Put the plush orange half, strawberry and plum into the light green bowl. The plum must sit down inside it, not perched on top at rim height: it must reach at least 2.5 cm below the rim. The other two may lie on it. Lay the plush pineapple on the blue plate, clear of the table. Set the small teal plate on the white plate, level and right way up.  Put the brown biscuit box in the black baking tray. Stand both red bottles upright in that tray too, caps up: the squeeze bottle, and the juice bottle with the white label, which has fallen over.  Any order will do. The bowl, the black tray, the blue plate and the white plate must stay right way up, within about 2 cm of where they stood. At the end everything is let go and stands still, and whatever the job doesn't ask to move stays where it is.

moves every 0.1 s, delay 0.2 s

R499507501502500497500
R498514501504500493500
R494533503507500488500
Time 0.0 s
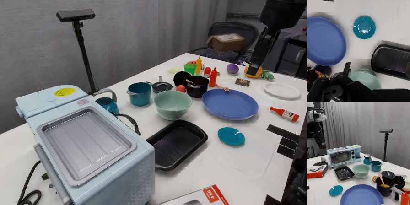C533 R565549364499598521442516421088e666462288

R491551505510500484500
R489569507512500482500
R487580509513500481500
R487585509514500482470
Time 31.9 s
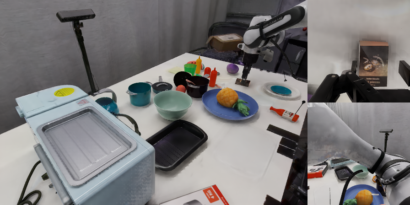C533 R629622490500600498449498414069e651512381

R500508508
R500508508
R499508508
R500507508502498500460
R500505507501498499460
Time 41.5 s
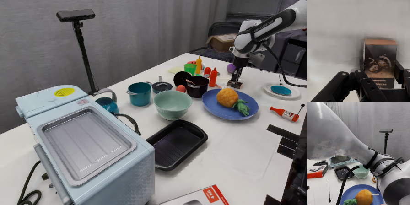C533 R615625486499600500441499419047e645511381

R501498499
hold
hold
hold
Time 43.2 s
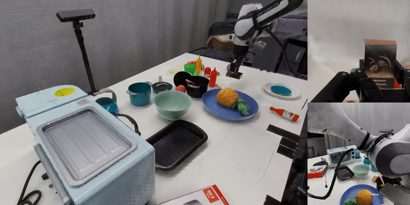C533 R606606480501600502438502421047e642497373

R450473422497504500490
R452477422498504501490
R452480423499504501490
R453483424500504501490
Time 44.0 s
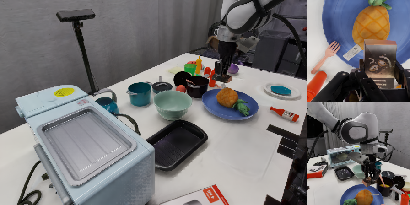C533 R572592435503600500433502426047e633475348

R452495425501503501490
R451499426501503501490
R450501428
R448506431
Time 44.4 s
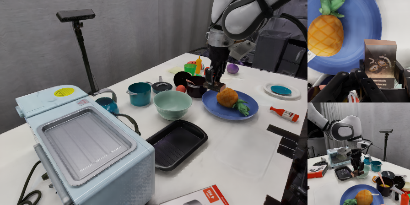C533 R558591415503600501432503427047e631470339

R447509434500502502490
R445514437
R443518440500502501490
R440524443500502501490
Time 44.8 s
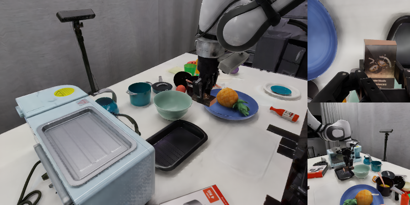C533 R543593393502600501430502429047e627469333

R436531445
R435537451499502502490
R434540456498502502490
R440544467498503502490
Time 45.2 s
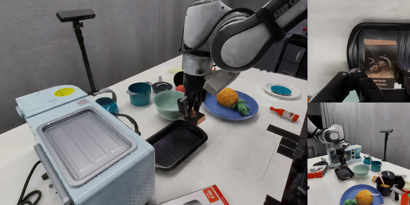C533 R528599373502600503429503430047e620471332

R446547475498503501490
R458547487
R467546495
R475538502
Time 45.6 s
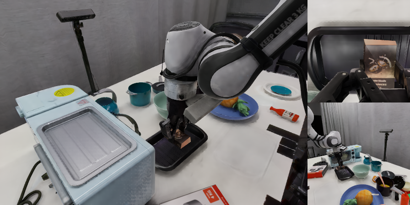C533 R515610360501600502427502432047e610478335

R479530505
R482519505
R483510505
R484505504
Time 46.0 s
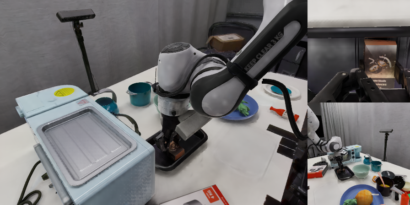C533 R512621359501600501426501433047e604484338

R485503503
R486504503
R487504503
R489505503499500501514
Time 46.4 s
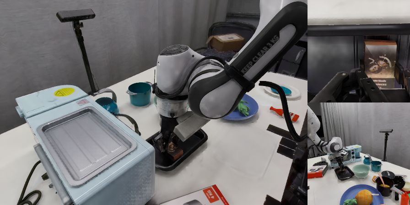C533 R511621359501600501426501433047e603486338

R493504502499500500510
R496503501499500500510
hold
hold
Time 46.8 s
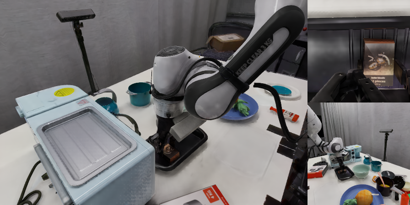C533 R508623360500600500426500433058e602488339

R502497499
R503497499
R503497499
R503497499
R502497499
R502497499
R502497500
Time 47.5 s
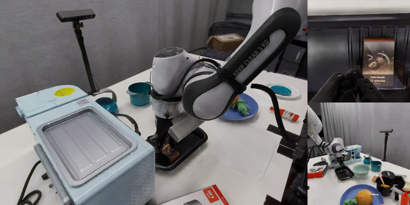C533 R507623360500600500426500433057e601488339

R502497500
R502498500
R502498500
R502499500
R502500500
R502501499
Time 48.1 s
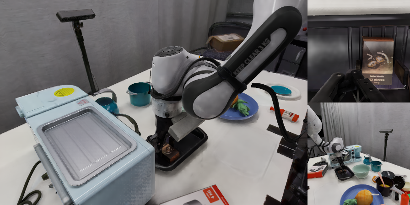C533 R507622360500600500426500433057e601488339

R502501499
R502501498
R502501498
hold
hold
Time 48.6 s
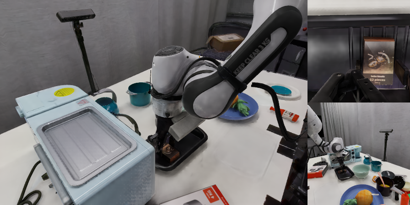C533 R508623360500600500426500432057e601488339

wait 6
R500489502499500500500
R502478504498500499500
R518469513495501495500
R535465521492501491500
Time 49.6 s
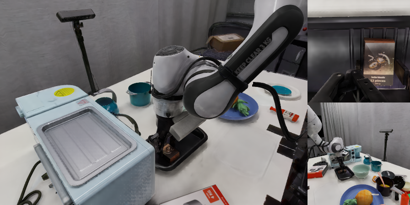C533 R508622360500600500426500433057e602487339

R555468532489501489500
R567473539488501488500
R576480540487501488500
R579484538487501488500
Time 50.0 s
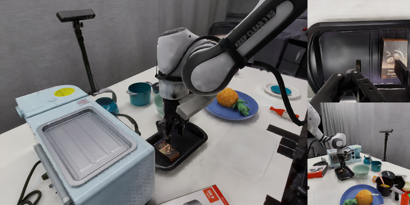C533 R518612367508599492425500434057e609483341

R580486535486501489500
R579486534487500489500
R579486534487500489500
R579486534487500489500
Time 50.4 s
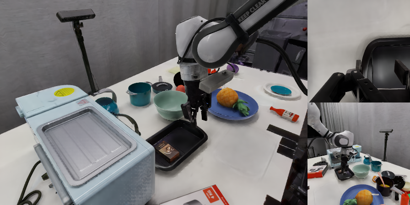C533 R543608380519596478424500435057e618479344

R578487535486500490500
R576487536486500490500
R574489539486501490500
R573491542486501490500
